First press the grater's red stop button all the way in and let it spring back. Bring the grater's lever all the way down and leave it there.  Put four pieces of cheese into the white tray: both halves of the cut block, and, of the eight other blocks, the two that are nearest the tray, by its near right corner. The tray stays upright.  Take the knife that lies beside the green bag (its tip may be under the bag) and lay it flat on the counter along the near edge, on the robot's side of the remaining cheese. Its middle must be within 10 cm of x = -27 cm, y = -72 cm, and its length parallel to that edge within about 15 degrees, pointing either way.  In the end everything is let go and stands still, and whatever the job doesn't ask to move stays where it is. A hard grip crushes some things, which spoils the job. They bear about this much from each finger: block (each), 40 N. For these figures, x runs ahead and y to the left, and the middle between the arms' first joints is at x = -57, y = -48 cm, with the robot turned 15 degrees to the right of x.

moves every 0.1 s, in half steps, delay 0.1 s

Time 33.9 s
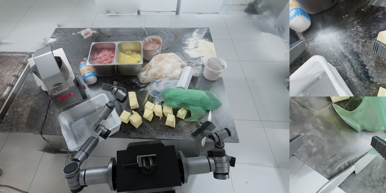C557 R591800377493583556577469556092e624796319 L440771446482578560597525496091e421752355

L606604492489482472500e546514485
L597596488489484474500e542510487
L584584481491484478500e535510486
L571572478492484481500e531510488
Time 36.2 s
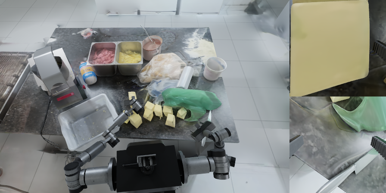C557 R591800377493583556577469556092e624796319 L468814442494587549599500513081e432761348

L500500500500500500460
L502500501500500500460
L502500501500500500460
L500500500500500500460
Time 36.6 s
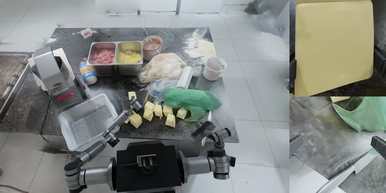C557 R591800377493583556577469556092e624796319 L467814442493587549599500513063e432761348

L500500500500500500460
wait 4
L501494496
L500486493
L499462484
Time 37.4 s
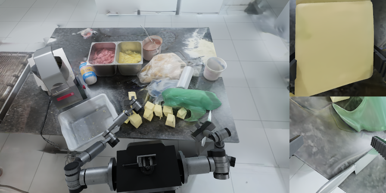C557 R591800377493583556577469556092e624796319 L467814441493587548599500514062e432761348

L500440477
L486426475
L469420474
L451416478
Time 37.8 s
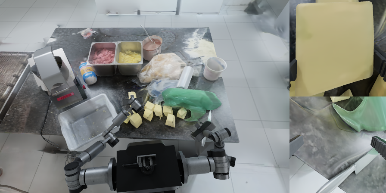C557 R591800377493583556577469556092e624796319 L465799436494587549599500513062e430761349

L434416481
L429416482
L429416482e456476522
L428414483e456468522
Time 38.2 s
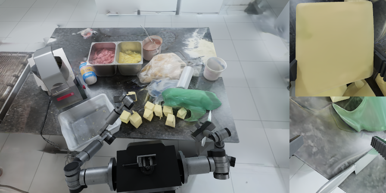C557 R591800377493583556577469556092e624796319 L449779431494587548599500513062e422757352

L428414483
L460450490
L490484500
hold
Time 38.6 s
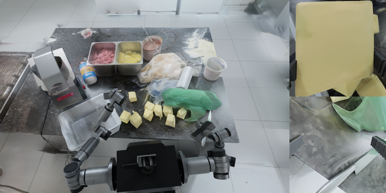C557 R591800377493583556577469556092e624796319 L441771429493587548599500514061e417753355

hold
hold
L491496498e498502499
L471490496500504500490e497510498
L444486491503504500490e495520494
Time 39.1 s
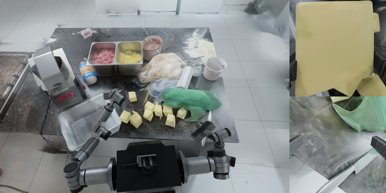C557 R591800377493583556577469556092e624796319 L439770429494587549599500512061e417755354

L419486482503502500490e493528490
L397492470e492532487
L384500461e492534484
L386510452e493534482
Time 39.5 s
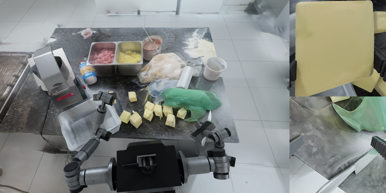C557 R591800377493583556577469556092e624796319 L416768422495586550600500510061e416761351

L400516447498496499490e495530484
L422518451496494499490e497522488
L453514470e498514493
L481506488e498506496
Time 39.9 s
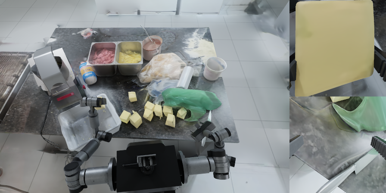C557 R591800377493583556577469556092e624796319 L402771414494587548599500513061e415765349

L497502498
hold
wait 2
L499518504e504514491
L502568511501500498490e514548468
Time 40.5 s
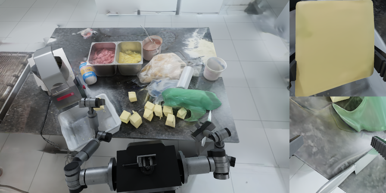C557 R591800377493583556577469556092e624796319 L401771414494587549599500512061e416769346

L500624513501502496490e523582440
L493662502e531598416
L485668486499498502490e533594402
L484648475e530576410
